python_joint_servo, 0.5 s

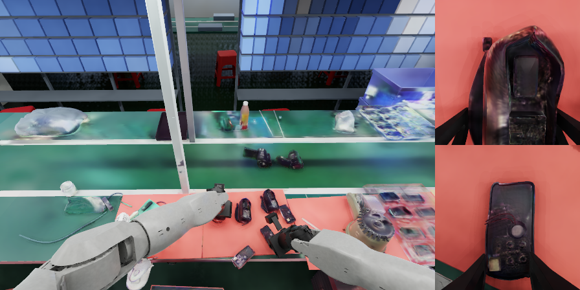R joints -34 -44 73 86 -69 -38 -18, 545 -161 22, 36 20 -91, 50 -87 0, 40. L joints 51 20 -83 -57 103 34 -39, 679 63 20, 32 -3 -95, -9 -100 0, 72. Torso joints -238. Base. Camera 156 58 868, 76 1 -66, 1 -100 0
right.servo_j([-0.599, -0.772, 1.282, 1.509, -1.202, -0.666, -0.313])
right.gripper.move(0.040)
left.servo_j([0.883, 0.357, -1.455, -0.990, 1.800, 0.590, -0.679])
left.gripper.move(0.072)
torso.move(-0.238)
base.move(0.000, 0.000, 0.000)

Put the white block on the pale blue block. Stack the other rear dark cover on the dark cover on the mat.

right.servo_j([-0.620, -0.770, 1.312, 1.503, -1.212, -0.648, -0.312])
right.gripper.move(0.064)
left.servo_j([0.882, 0.348, -1.455, -0.985, 1.799, 0.589, -0.682])
left.gripper.move(0.087)
